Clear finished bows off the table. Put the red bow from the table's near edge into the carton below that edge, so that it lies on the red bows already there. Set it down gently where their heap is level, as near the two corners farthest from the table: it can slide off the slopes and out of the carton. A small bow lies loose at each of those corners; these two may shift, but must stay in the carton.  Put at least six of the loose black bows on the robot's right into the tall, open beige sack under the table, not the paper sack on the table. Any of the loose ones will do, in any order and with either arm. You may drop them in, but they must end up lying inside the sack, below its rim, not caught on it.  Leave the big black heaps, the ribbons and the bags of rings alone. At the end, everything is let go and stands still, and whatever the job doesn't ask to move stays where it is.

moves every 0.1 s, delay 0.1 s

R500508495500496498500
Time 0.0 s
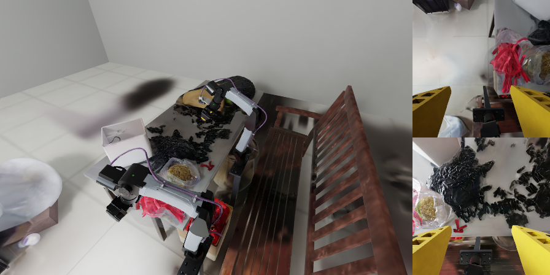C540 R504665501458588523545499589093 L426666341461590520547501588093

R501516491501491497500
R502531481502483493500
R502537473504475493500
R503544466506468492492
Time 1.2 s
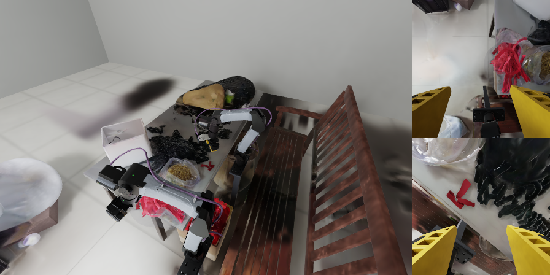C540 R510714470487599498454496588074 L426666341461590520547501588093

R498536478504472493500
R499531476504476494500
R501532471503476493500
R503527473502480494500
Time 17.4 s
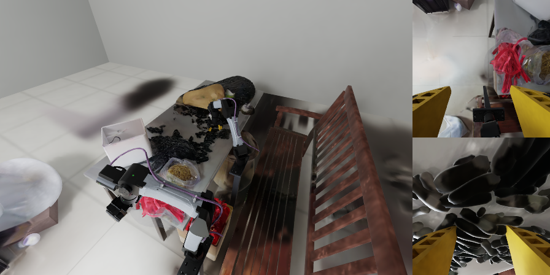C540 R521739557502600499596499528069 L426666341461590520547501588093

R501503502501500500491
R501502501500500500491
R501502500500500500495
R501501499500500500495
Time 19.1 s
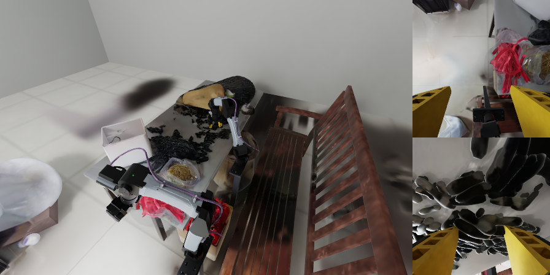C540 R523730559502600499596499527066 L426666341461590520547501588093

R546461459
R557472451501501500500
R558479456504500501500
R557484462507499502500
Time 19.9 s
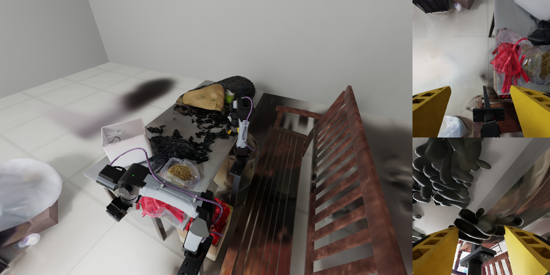C540 R564726527501600493598501519066 L426666341461590520547501588093

R547488474508495500500
R534488483507494499500
R525489489507494499500
R511488497506494498520
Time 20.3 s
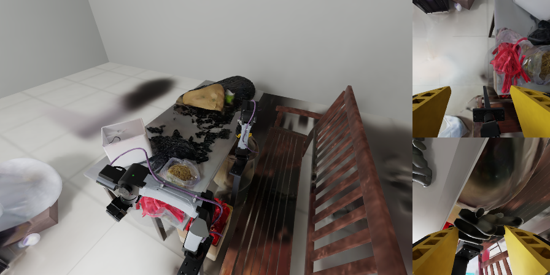C540 R578726518499600495598502518066 L426666341461590520547501588093

R504488502506495498520
R500487505506496498512
R500487505506497498500
R500487504506498498500
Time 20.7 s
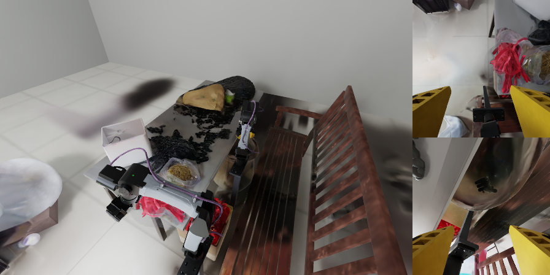C540 R579727517499600495598502522085 L426666341461590520547501588093

R499487504505499498500
R499489503504499499500
R499494502
R499497501
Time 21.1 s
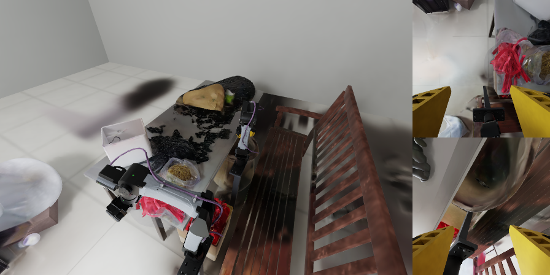C540 R579724518501600500597500522085 L426666341461590520547501588093

R500497501
R500498501
R500498501
R500498501
R500498501
R500498501
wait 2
R499500498
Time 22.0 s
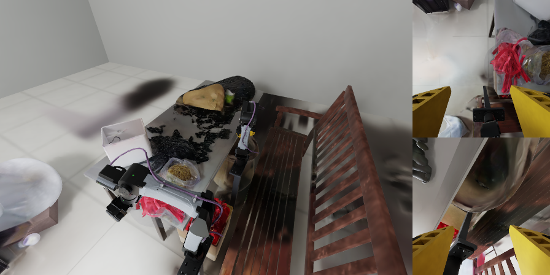C540 R580723518501600500597499522085 L426666341461590520547501588093

R499500498
hold
hold
hold
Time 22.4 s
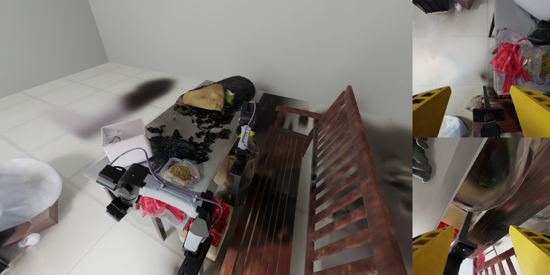C540 R579723518501600500597500522085 L426666341461590520547501588093

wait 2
R491500501
R481500501
R461500501500501500500
R447500500500504500500
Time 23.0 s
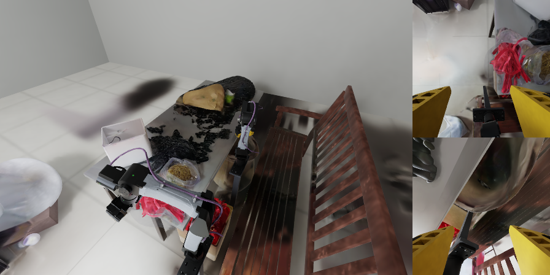C540 R574723519501600500597499526085 L426666341461590520547501588093

R434501498500506500500
R428504496499509500500
R425505495498511500500
R425505498498513500500
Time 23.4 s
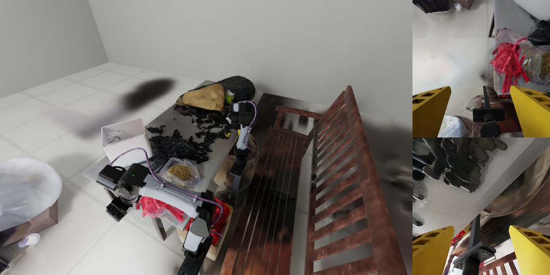C540 R550722519501600502595499530085 L426666341461590520547501588093

R425507502498514500500
R425511503498514499500
R435519502498513499500
R443526503499512499500
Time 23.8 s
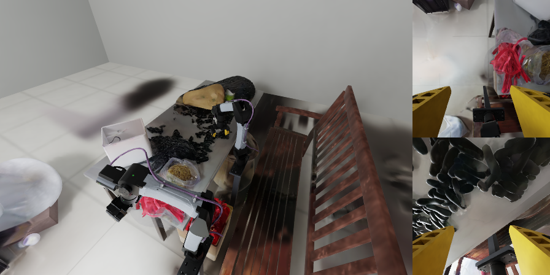C540 R522724519502600500596498526085 L426666341461590520547501588093

R460527505500511500500
R469525508502510501500
R481517509503508502500
R487512509503506502500
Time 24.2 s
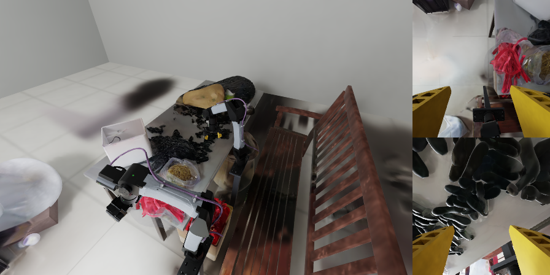C540 R515729518503600498598497521085 L426666341461590520547501588093

R491509508502504502500
R492508507502503502500
R493509507501502501500
R493509506
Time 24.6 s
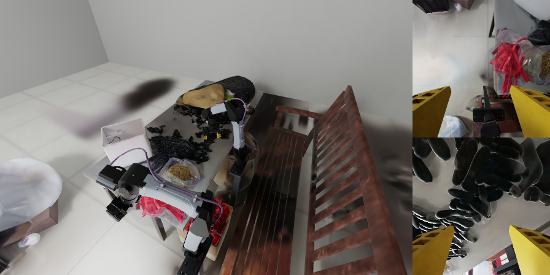C540 R514729519502600499598498518085 L426666341461590520547501588093

R495508505
R496504503
R498501502
hold
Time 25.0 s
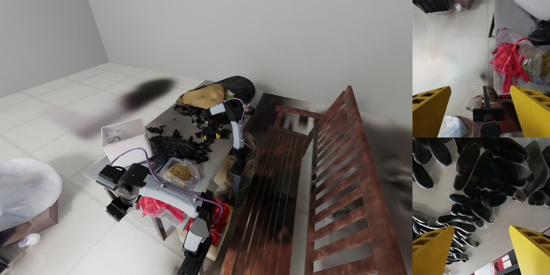C540 R513731520502600500598498517085 L426666341461590520547501588093

hold
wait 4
R499506501500500500506
R498511503500500500506
R498517503
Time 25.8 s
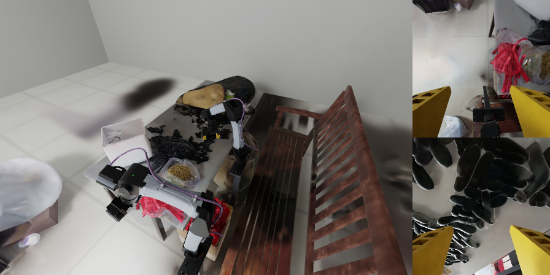C540 R512732521502600500599498517090 L426666341461590520547501588093

R499520502
R500519500
R502519497
R504515495499500499495
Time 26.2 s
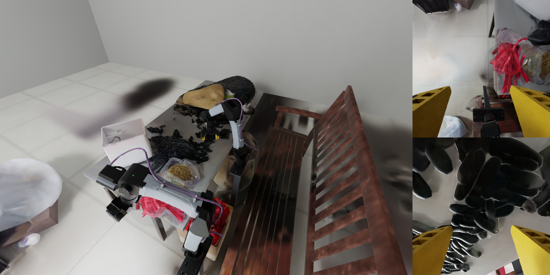C540 R511737522501600501599499517090 L426666341461590520547501588093

R504511495499500499495
R505507495499500499491
R505507494498500499491
R506507493498500499491
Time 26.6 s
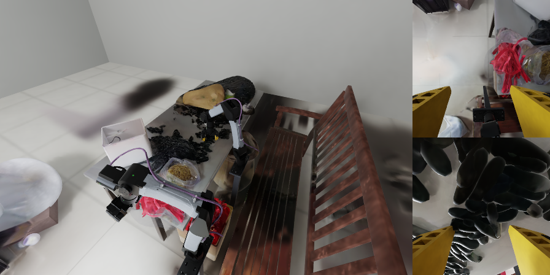C540 R510738523500600502599499517078 L426666341461590520547501588093

R506507493498500499491
R506505494498500499491
R503502497499500499491
R501500500500500500491
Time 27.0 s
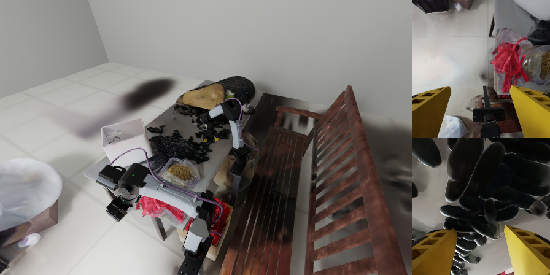C540 R512739521502600500598498517064 L426666341461590520547501588093

R501500500500500500491
R501500500500500500491
R501500500500500500491
R501500500500500500491
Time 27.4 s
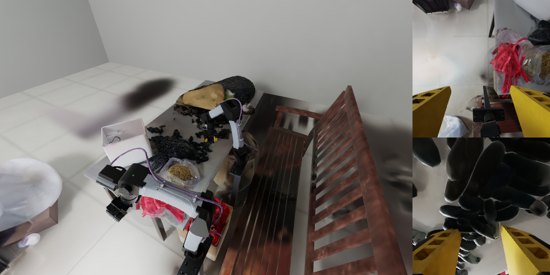C540 R512740521502600500598498517057 L426666341461590520547501588093

R500500500500500500495
R500499500500500500495
R500499499500500500495
R500499500500500500506
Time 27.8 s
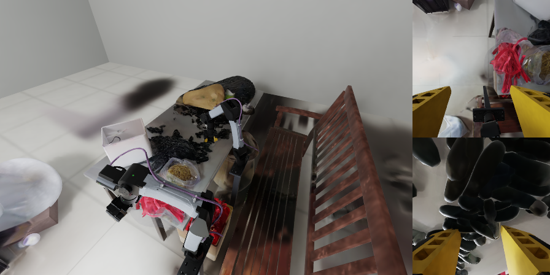C540 R512740521502600500598498517057 L426666341461590520547501588093

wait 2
R500490500500498500500
R500480500500496500500
R501461500500493500500
R500442500500489500500
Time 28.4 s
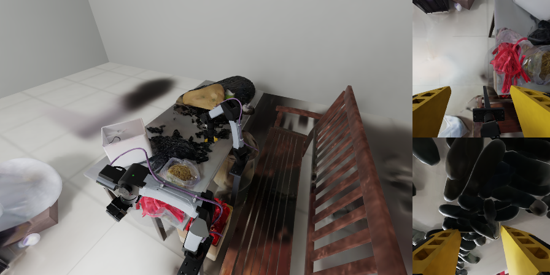C540 R512739521503600499598498519057 L426666341461590520547501588093

R509437501501487501500
R520441498501486501500
R545463493499485499500
R562478494498484498500
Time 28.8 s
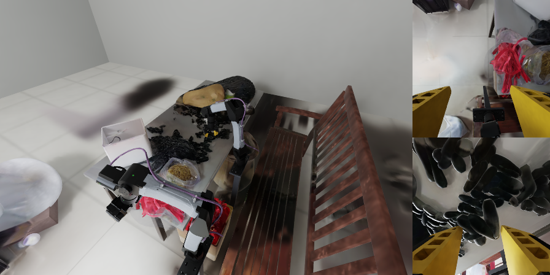C540 R515723523500600503595499531057 L426666341461590520547501588093

R575490493498482498500
R581496490497479498500
R580497492498476499500
R579497493499475499500
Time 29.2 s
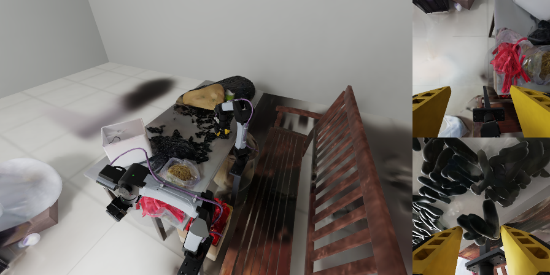C540 R541723523501600500591499541057 L426666341461590520547501588093

R577497494500473500500
R577497495501472500500
R569497497502473500500
R562497498502474500500
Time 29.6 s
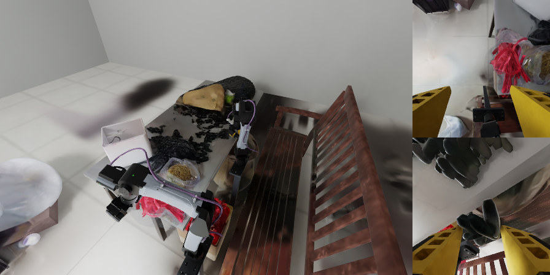C540 R568724521500600498584501554057 L426666341461590520547501588093

R544497500502477500500
R533497502502481500500
R518497505502486499520
R510497507502490499520
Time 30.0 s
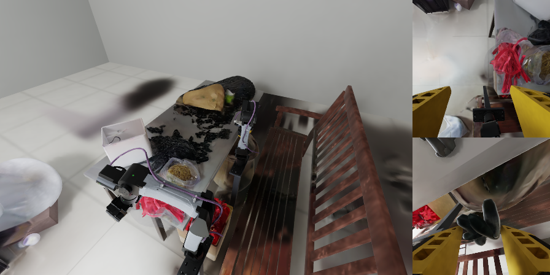C540 R579725519499600497574502567065 L426666341461590520547501588093

R506495509503494499512
R505495509503496499500
R505495508503498499500
R505495508503499499500
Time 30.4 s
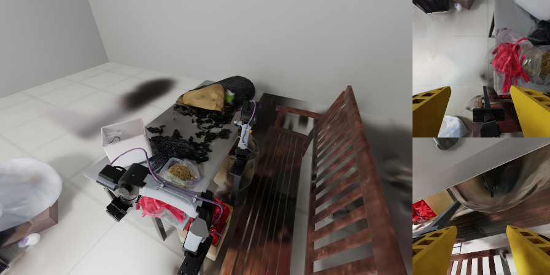C540 R580725520499600498571502571076 L426666341461590520547501588093

R504496507
R503497505
R501499503
hold
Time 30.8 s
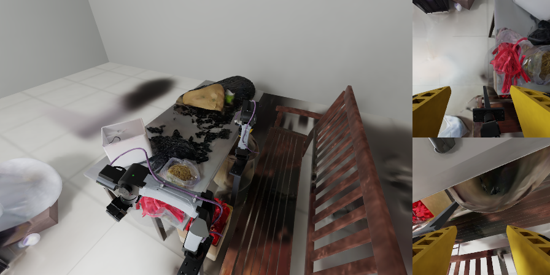C540 R581724521500600500570500571076 L426666341461590520547501588093

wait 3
R490499503500497500500
R479500506500494500500
R458500512500488500505
R440500517500484500505
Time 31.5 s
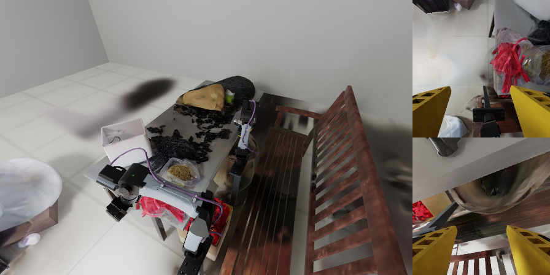C540 R576723523500600500565500576078 L426666341461590520547501588093

R427500521500481500506
R422500522500481500500
R420502522499480500506
R420503521499479500505
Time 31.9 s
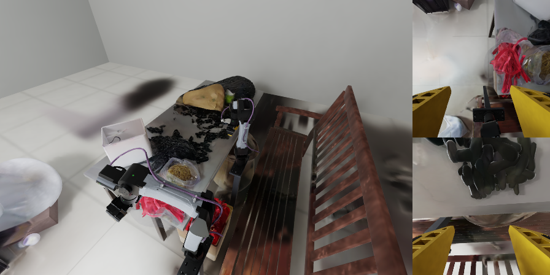C540 R550723532500600501542499591086 L426666341461590520547501588093

R428512517498481499500
R437519513498483499500
R456522507498488499500
R470520505499492499500
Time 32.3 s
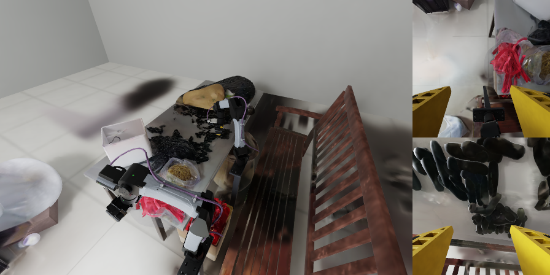C540 R528729538500600500520500598088 L425666341461590520547501588093

R484511503500496500500
R491504502
R495501500
R495501499
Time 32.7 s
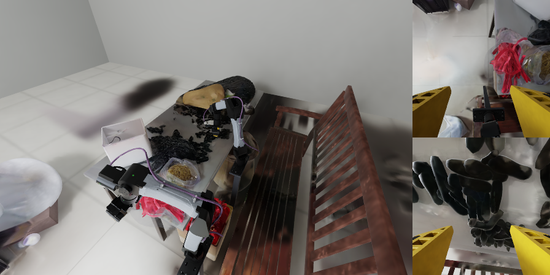C540 R525731539500600500518500598088 L425666341461590520547501588093

R496501499
R496501498
R496501498
R497502498
R499501499
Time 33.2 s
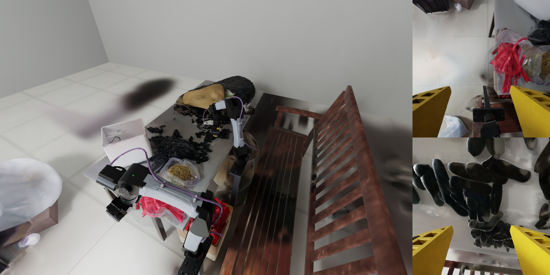C540 R524731539500600500517500599088 L425666341461590520547501588093

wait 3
R500506500
R500512500
R500518500
R501522498
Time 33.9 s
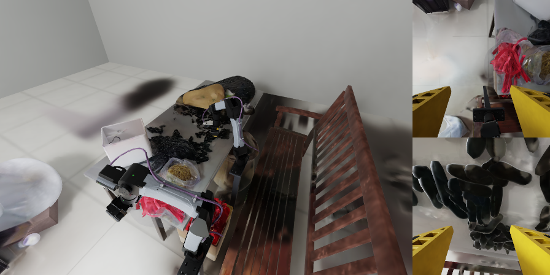C540 R523733540500600501516499599088 L425666341461590520547501588093

R502523495
R503522494
R503515494499500499495
R503510494499500499495
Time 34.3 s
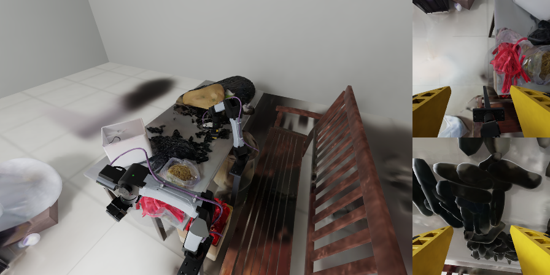C540 R523738540499600501516499599087 L425666341461590520547501588093

R503507494499500499491
R503506493498500499491
R504506492498500499491
R504506492498500499491
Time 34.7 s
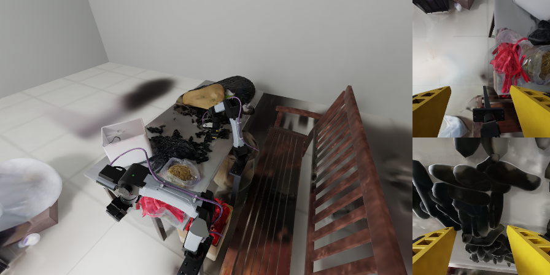C540 R523738540499600502516498599074 L425666341461590520547501588093

R503505493498500499491
R502502496499500499491
R500500499500500500491
R500500499500500500491
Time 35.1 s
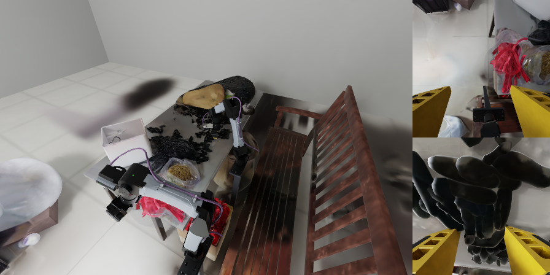C540 R524740539500600500516500599060 L425666341461590520547501588093

R500500499500501500491
R500500499500501500491
R500499499500500500491
R500499500500500500495
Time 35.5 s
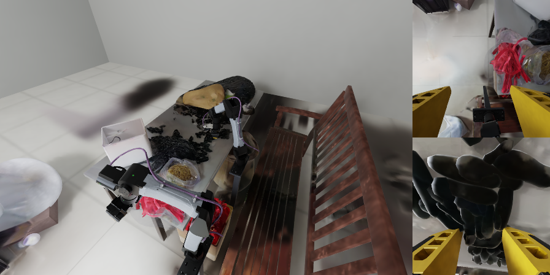C540 R524740539500600500517500599056 L425666341461590520547501588093

R500499500500500500495
R500499500500500500495
R500499500500500500506
hold
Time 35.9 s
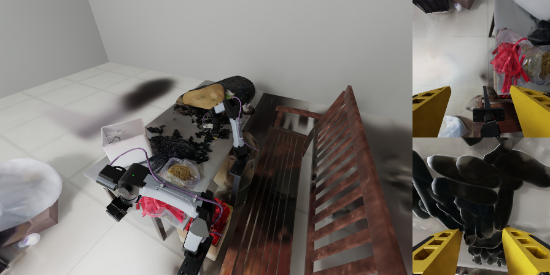C540 R524740539500600500517500599057 L425666341461590520547501588093

hold
R500488500500504500500
R500478500500508500500
R501458500500515500500
R502438500500521500500
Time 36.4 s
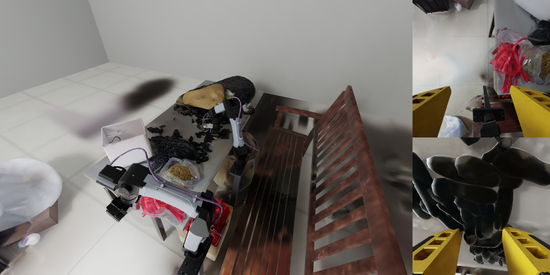C540 R524737539501600499525501597057 L425666341461590520547501588093

R513435500501525500500
R526443495501527500500
R551466486498529499500
R572482484497532499500
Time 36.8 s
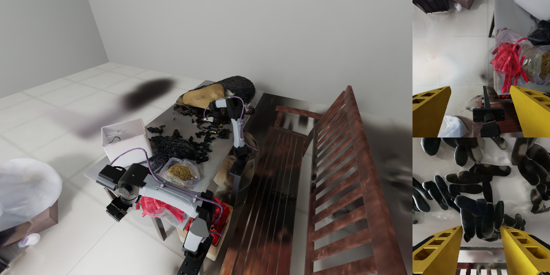C540 R531723539500600502549498587057 L425666341461590520547501588093

R585493481497535500500
R587497481498535500500
R584497484500534500500
R582497488502532500500
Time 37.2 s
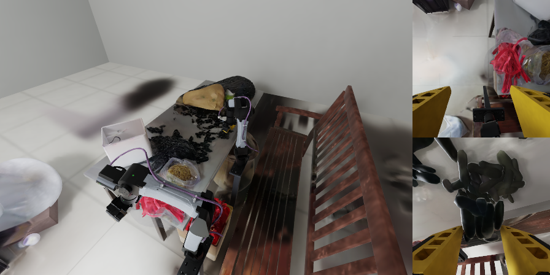C540 R556724534501600497576501565057 L425666341461590520547501588093

R576497491503530500500
R570497494504527500500
R552496497505520499500
R538496499504514499500
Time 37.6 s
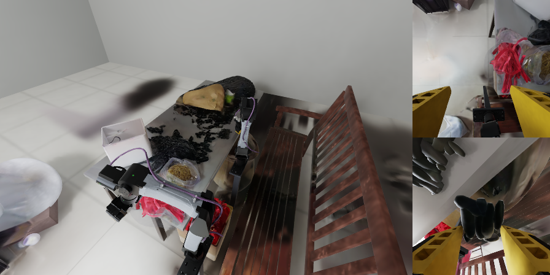C540 R580725530500600497593502538057 L425666341461590520547501588093

R521495501504507499520
R511495503503503499520
R506495504503502499512
R506495504503501499500
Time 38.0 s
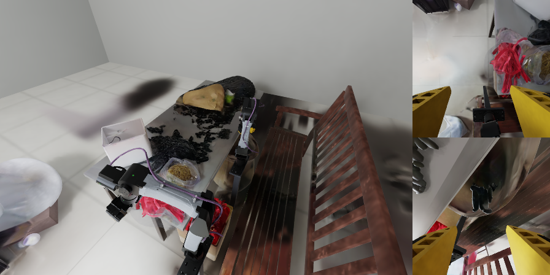C540 R584725529500600497594501533075 L425666341461590520547501588093

R506495504503501499500
R506495504503501499500
R505495504503501500500
R504496504
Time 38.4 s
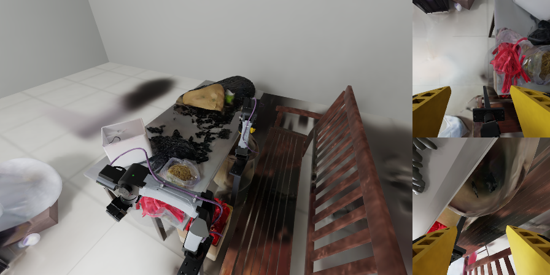C540 R584725529500600498595501532075 L425666341461590520547501588093

R502496504
R501496504
R501496503
R501496503
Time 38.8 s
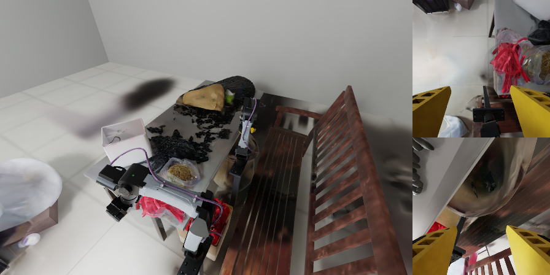C540 R585725530500600498595501531075 L425666341461590520547501588093

R500496503
R500497502
hold
hold
